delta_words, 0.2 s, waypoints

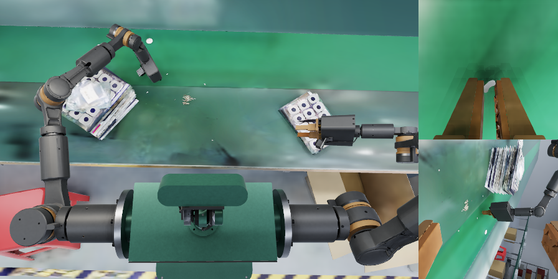R 295 856 324, -92 37 13, -37 -93 5, 48. L -225 1106 686, 5 98 20, -50 -15 85, 5. Camera 1122, 1 94 33, 100 -1 0

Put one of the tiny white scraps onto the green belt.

R right 0 tipaway 0 close 1 L close 5
